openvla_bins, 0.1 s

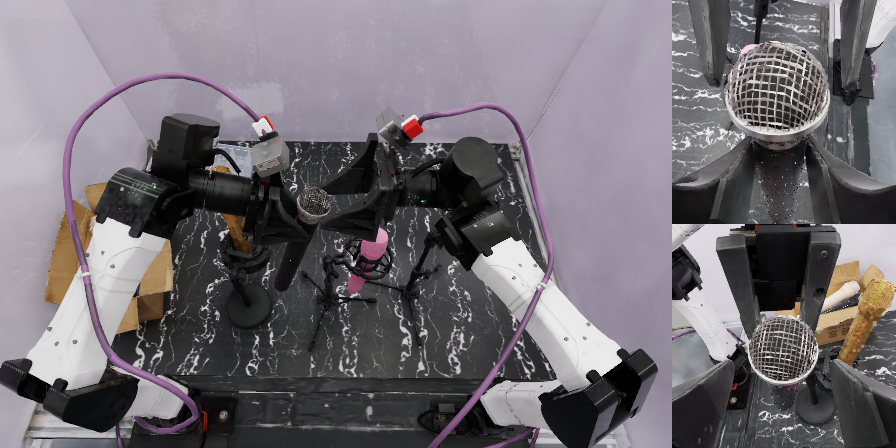R -11 -31 568, -100 -3 -9, -4 -73 68, 71. L -53 -1 600, 94 16 30, 8 74 -67, 37. Camera 899, 1 -53 -85

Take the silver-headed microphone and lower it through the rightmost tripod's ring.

126 128 128 128 128 128 213 128 128 128 128 128 128 0
